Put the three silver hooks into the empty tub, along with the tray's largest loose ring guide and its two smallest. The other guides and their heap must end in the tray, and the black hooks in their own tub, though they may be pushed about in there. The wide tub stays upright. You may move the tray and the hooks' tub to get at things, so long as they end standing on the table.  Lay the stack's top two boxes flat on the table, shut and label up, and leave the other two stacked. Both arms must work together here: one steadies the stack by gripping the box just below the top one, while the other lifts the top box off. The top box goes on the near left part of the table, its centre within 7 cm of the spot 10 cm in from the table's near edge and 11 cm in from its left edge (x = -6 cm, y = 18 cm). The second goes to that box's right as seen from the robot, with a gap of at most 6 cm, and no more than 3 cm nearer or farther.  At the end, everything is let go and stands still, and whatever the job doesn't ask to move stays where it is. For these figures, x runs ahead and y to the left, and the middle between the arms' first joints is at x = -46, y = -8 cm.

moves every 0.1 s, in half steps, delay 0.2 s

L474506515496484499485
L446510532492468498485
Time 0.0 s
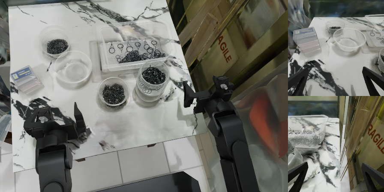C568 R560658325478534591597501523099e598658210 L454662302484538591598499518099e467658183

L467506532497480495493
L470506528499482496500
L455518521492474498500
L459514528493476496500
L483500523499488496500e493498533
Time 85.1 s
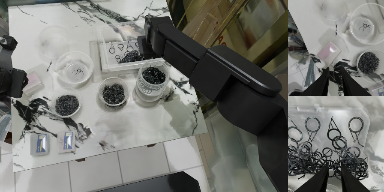C568 R525677353499600501599501517022e571602297 L431653317510591541597500477022e400580231

R505510495
R503508495
R505508495498502498495
R503508496498500498495
R503508496498500500492
R503508496498502498493
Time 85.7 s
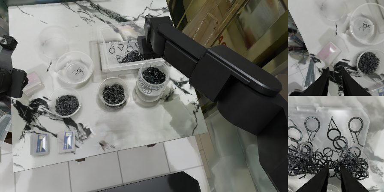C568 R525677353499600501598500518017e571602297 L431653317510591541597500477022e400580231

R505508497498502498494
R505508497498502498495
R505508497498502498495
R505508497498502498495
R505508497498502500506
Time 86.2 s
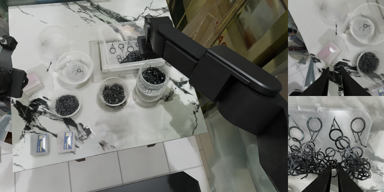C568 R525677353499600501598500518011e571602297 L431653317510591541597500477022e400580231

R505508497
R503508496
R503508496
R505508497
R507508497
R505508497
R505508497
R501486513504502501500
R498462528508502502500
R478430528512492502500
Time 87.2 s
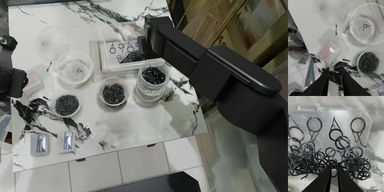C568 R525677353500600501598500518011e572602297 L431653317510591541597500477022e400580231

R458402526517484506500
R429376518522472511500
R414370500522466513500
R413398488520466510500
R419422487518468510500
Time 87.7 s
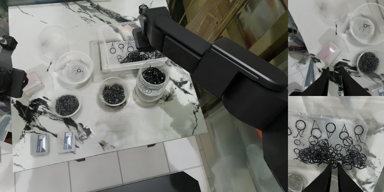C568 R515661353496599510595500532011e573598299 L431653317510591541597500477022e400580231

R427440487514472509500
R421448485517472508500e478468508
R408452483518470510500e466468505
R405454476516468510500
R405462474514470509500
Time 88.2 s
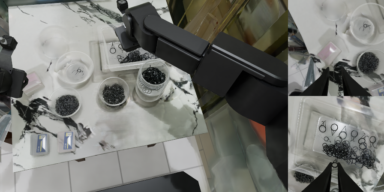C568 R503655350491598519587499549011e571595300 L431653317510591541597500477022e400580231

R409466475514470509500
R411468475514472509500
R415476478514472509500
R415484478515470507500
R430488483513478507500
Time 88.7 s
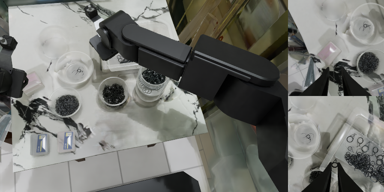C568 R484654343480595524573498569011e563594299 L431653317510591541597500477022e400580231

R439502487513476507500
R443522488515472507500
R460524487509482504500
R466530485505484503500
R468526497509482504500
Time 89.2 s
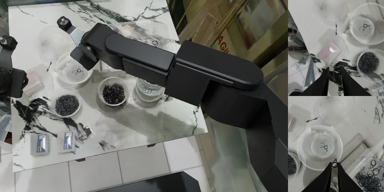C568 R470659339469591529555492583011e555595296 L431653317510591541597500477022e400580231

R474528499507486504500
R477524495505488503500
R482508498504492503500
R483502503
R481500502
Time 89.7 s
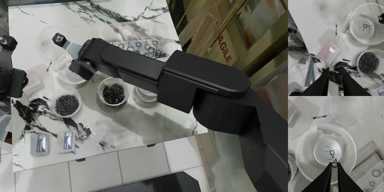C568 R467667338465589529546489588011e551598294 L431653317510591541597500477022e400580231

R484504501
R482504498
R484502501
R484500501
R484502501504496503500
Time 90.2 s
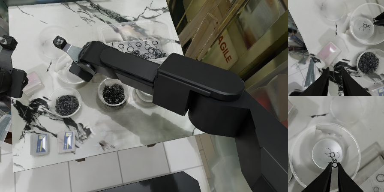C568 R466671339464589529546489588011e549599293 L431653317510591541597500477022e400580231

R484496499
R486490499
R484486499
R484484499
R484484499
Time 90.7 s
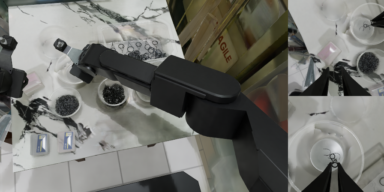C568 R466673339464589530545489588011e547600292 L431653317510591541597500477022e400580231

R482484498
R486484499
R491486502
R497492504
R497492504
R499492504
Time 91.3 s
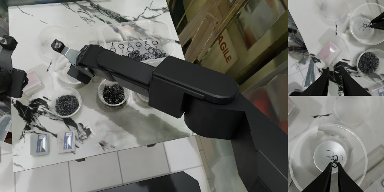C568 R465673338463588529544489589011e547600292 L431653317510591541597500477022e400580231

R499494504
R499494504
R499494504
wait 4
R500500500498500500514
R502500500498502500508
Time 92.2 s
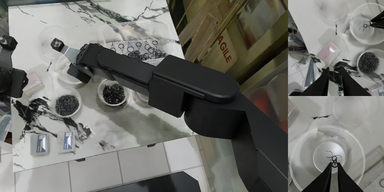C568 R464672338463588530544489589013e547599292 L431653317510591541597500477022e400580231

hold
hold
hold
hold
hold
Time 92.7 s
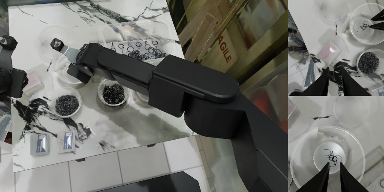C568 R464672338463588530544489589019e549598293 L431653317510591541597500477022e400580231

R522464513500504500500
R546426526500508500500
R561400541501508504507
R570406547501512504507
R564444536499514504515
R558474526499514506512
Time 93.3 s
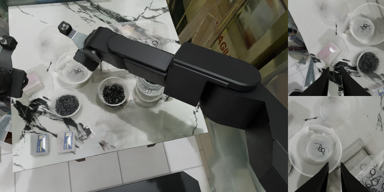C568 R476656346467589532553489584024e558595297 L431653317510591541597500477022e400580231

R562490527497518504507e554514505
R543498517498512502500
R543512517497514504500
R554528517496518501500
R573534530496524501500
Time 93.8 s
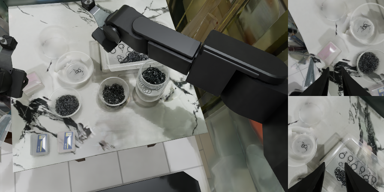C568 R486649354468587537564491576035e570593300 L431653317510591541597500477022e400580231

R557528520496516499500
R551530519496516501500
R556534526495524503500
R567540530494526501500
R568558537492534500500
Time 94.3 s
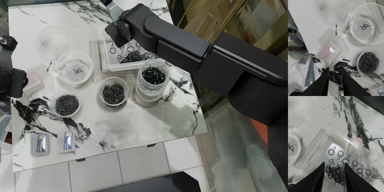C568 R496652360472587541576494565035e573595300 L431653317510591541597500477022e400580231

R557566539494540501500
R532578525492538500500
R495576505491528502500
R484564497491522502500
R501546496492516498500
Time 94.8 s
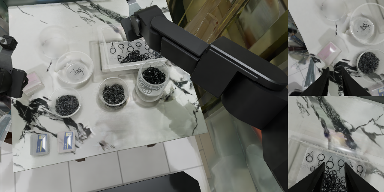C568 R505662370482587545591497541035e570598298 L431653317510591541597500477022e400580231

R515544495495510497500
R512544490494508499500
R506544481492506498500
R498542479494504499500
R499536484
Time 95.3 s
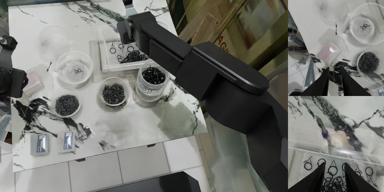C568 R505669370486589544594498533035e562600296 L431653317510591541597500477022e400580231

R503536484494504499500
R504536482494504499500
R502536482494504499500
R501532484
R501526486
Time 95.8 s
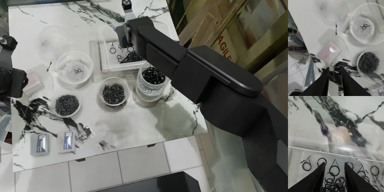C568 R505672369487589543595498531035e560601296 L431653317510591541597500477022e400580231

R502522488
R502520488
R502520488
R501520488
R502516490
R499508496
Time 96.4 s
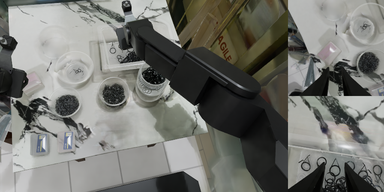C568 R505674368488590542595498530035e560602295 L431653317510591541597500477022e400580231

hold
hold
hold
hold
R501508494
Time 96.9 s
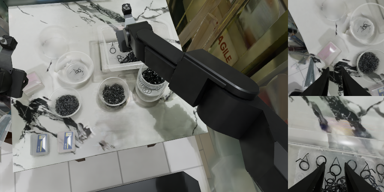C568 R505675367488590542595498530035e559603294 L431653317510591541597500477022e400580231

R502514490498500500500
R503520484
R505518487
R502514488498498502500
R498510489
R504510493498498500500
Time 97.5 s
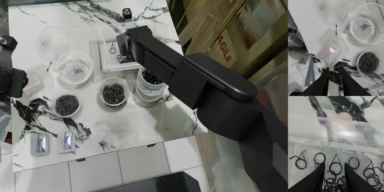C568 R506679364489591540596499530035e559605294 L431653317510591541597500477022e400580231

R504512491
R506512493
R506512493
R508512493
R508512493
R508512493
R506510493
R506510493
R506510493
R505510495
R505510495
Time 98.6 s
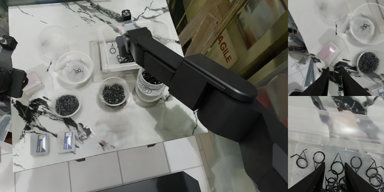C568 R505679364488591540595499530035e560605294 L431653317510591541597500477022e400580231

R505510495498500500495
R507510495498500500495
R507510495498500500492
R511510498498502498492
R513510499498502498492
R511508498498502498492
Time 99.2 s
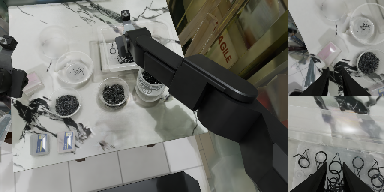C568 R504679364487591540595500531025e560605294 L431653317510591541597500477022e400580231

R511508498498502498495
R511508498498502500495
R511508498498502500506
R511508498
R513510499
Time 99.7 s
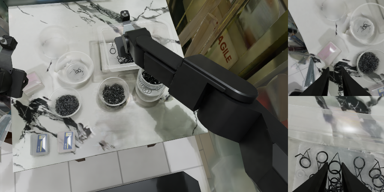C568 R504679363487591540595500531024e562605294 L431653317510591541597500477022e400580231

R513510499
R513510499
R511510498
R511508498
R511508498
R507486514502502498500
R506464528506502499500
R497430532510490500500
R493400535512480501500
R487374534516470499500
R471364520518462500500
R451378500516458501500
R446394486515458499500
R439420481515466499500
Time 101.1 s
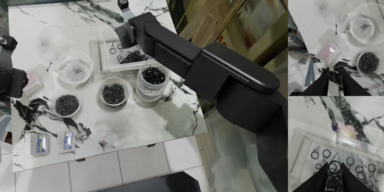C568 R502662364478590538585498553024e569600298 L431653317510591541597500477022e400580231

R435438478515472499500
R436454472511474498500e479490502
R427462466510476500500e470496498
R409466458507478506500
R408476452507476504500
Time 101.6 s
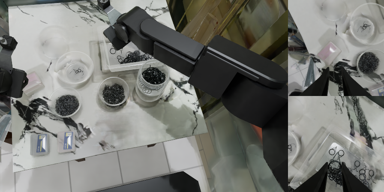C568 R491654357472588538571493570024e570596299 L431653317510591541597500477022e400580231

R441480471506484501500
R449496473506484499500
R441506469508480500500
R425514458507478497500
R450506475505486497500
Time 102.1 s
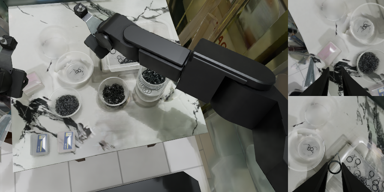C568 R477654348465587535559492580024e563597298 L431653317510591541597500477022e400580231

R464510488507488497500
R465518491509488498500
R463528484505488497500
R459518481504488499500
R478514499505496497500
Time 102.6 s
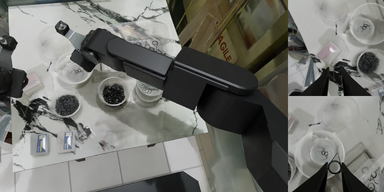C568 R465662339460587530547491588024e555599295 L431653317510591541597500477022e400580231

R494514511505498497500
R496518511
R492514507
R489506506
R489500506506498499500
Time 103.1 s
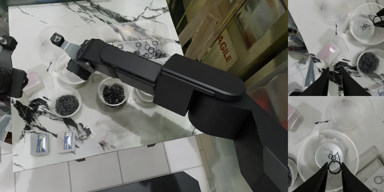C568 R465668338461587530546491588024e551601293 L431653317510591541597500477022e400580231

R492500509506498499500
R492502509
R492502509
R491498506
R489492506
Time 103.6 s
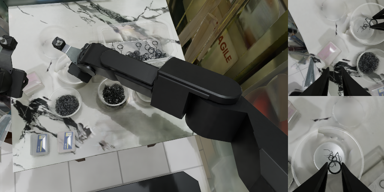C568 R464672338460587530545490589024e549602292 L431653317510591541597500477022e400580231

R490488508
R490486508
R490484508
R490484508
R490484508
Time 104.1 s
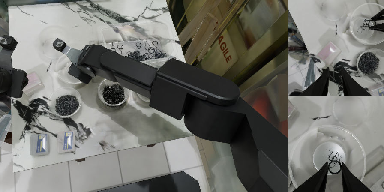C568 R464673338460587530545490589024e548603291 L431653317510591541597500477022e400580231

R490484508
R494488507
R498488508
R498490508
R499494506
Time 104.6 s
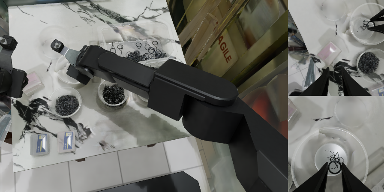C568 R463672338461587530545489589024e547602291 L431653317510591541597500477022e400580231

hold
hold
hold
hold
hold
hold
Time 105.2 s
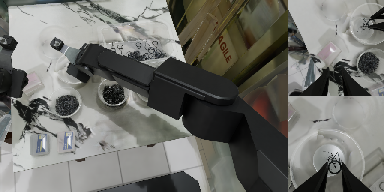C568 R463671339461587531545489589024e547602291 L431653317510591541597500477022e400580231

hold
hold
R500500500500500500514
R500500500500500500508
hold
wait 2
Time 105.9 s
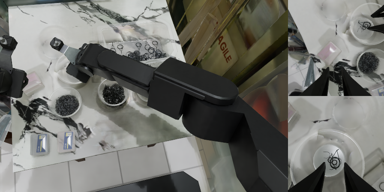C568 R463671339461586531545489589033e547602291 L431653317510591541597500477022e400580231

hold
hold
R513462497495512503500
R526424493490524508500
R522392484486520518500
R527388489488520518500
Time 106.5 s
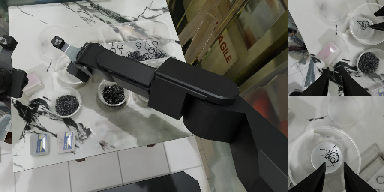C568 R466667338464588532553491584032e550601292 L431653317510591541597500477022e400580231

R512428490495510513500
R499470487498498508500
R502496492
R505500495
R505500495
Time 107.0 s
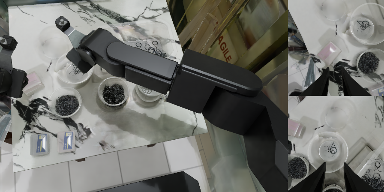C568 R469653338462586533561497579032e560600296 L431653317510591541597500477022e400580231

R505500495
R507502497
R508500502
R504500501
hold
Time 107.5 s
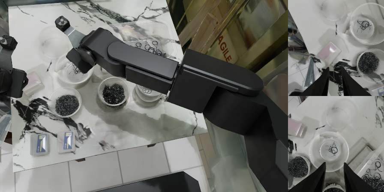C568 R469652338461586532561498579032e560600296 L431653317510591541597500477022e400580231

hold
hold
hold
hold
hold
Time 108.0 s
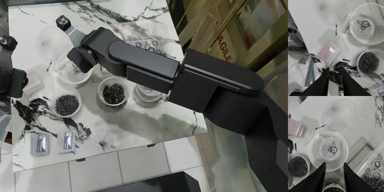C568 R469652337461586532561498579032e560600296 L431653317510591541597500477022e400580231

hold
hold
hold
hold
hold
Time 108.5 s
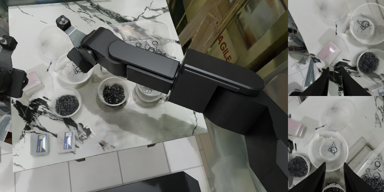C568 R469652337461586532561498579032e560600296 L431653317510591541597500477022e400580231

hold
hold
hold
hold
hold
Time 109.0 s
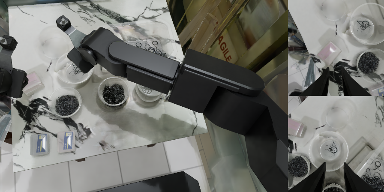C568 R469652337461586532561499579032e560600296 L431653317510591541597500477022e400580231

done
